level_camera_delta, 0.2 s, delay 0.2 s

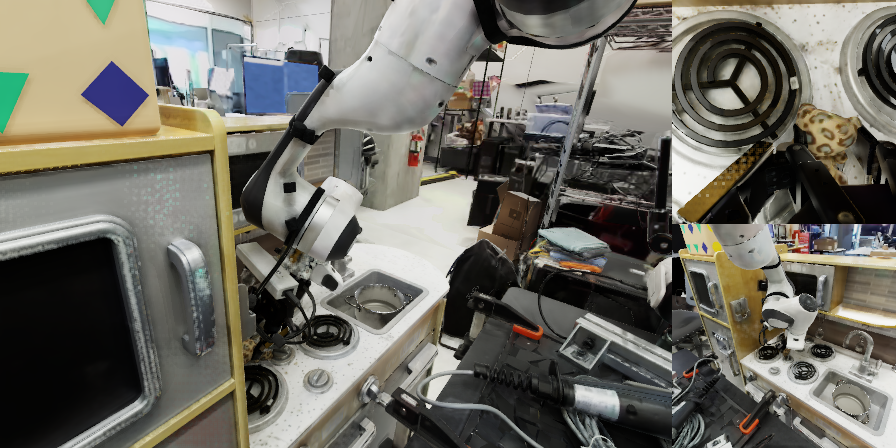R -138 445 505, -48 84 -24, -66 -17 73, 39. Camera 543, 2 36 93, 100 -5 0

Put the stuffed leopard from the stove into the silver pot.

R497485498500499500462
